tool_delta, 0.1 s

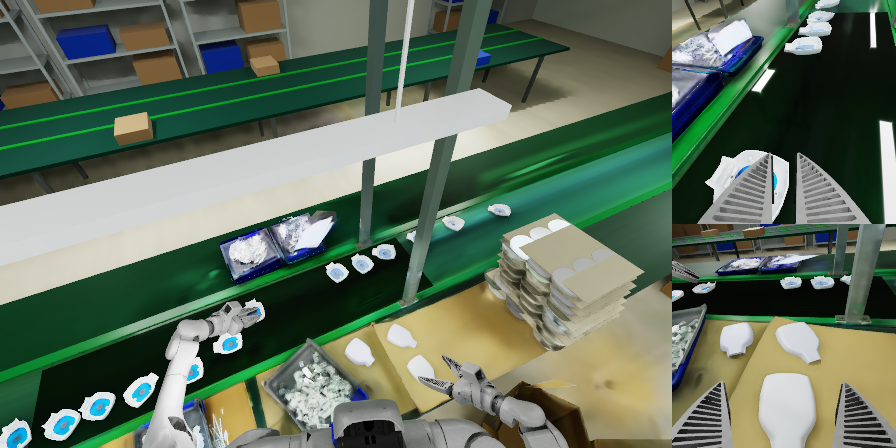R 322 1178 416, -54 57 62, 80 11 59, 119. L -362 1227 663, 48 66 58, 70 10 -70, 24. Camera 1300, -1 72 70, 100 2 0

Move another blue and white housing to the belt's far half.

R500500500500500500501 L493499489505500496502
